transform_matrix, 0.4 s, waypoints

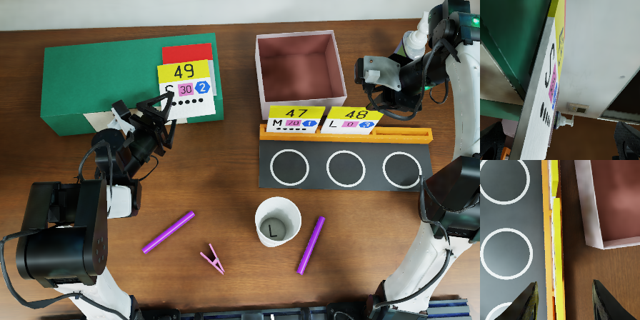R 417 -256 188, 12 41 -90, 99 -9 9, 35. L 442 161 131, 83 -55 -13, 16 2 99, 73. Camera 26 38 897, 35 -2 -93, -4 -100 1
right matrix: 0.044 0.992 0.121 0.417 0.908 -0.090 0.409 -0.256 0.416 0.092 -0.905 0.188; gripper: 0.035
left matrix: 0.537 0.165 0.827 0.442 0.837 0.019 -0.547 0.161 -0.105 0.986 -0.128 0.131; gripper: 0.073

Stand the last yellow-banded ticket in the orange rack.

right matrix: 0.046 0.991 0.123 0.417 0.907 -0.093 0.411 -0.255 0.418 0.093 -0.903 0.189; gripper: 0.036
left matrix: 0.540 0.160 0.826 0.442 0.835 0.017 -0.550 0.161 -0.102 0.987 -0.124 0.131; gripper: 0.051
